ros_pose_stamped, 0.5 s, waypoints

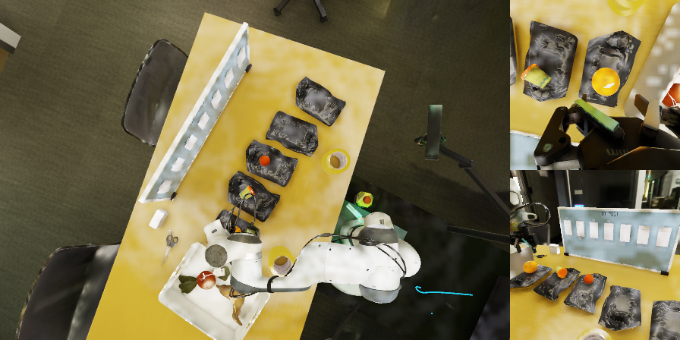R 539 250 165, -1 -2 -100, -20 98 -2, 88. Camera 529 31 1432, 3 -6 -100, -89 -46 0
pose: {position: {x: 0.5394, y: 0.2495, z: 0.1647}, orientation: {x: 0.099, y: -0.995, z: 0.009, w: 0.004}}
gripper: {position: 0.0876}

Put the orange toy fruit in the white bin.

pose: {position: {x: 0.5298, y: 0.2437, z: 0.1655}, orientation: {x: 0.084, y: -0.996, z: -0.002, w: 0.004}}
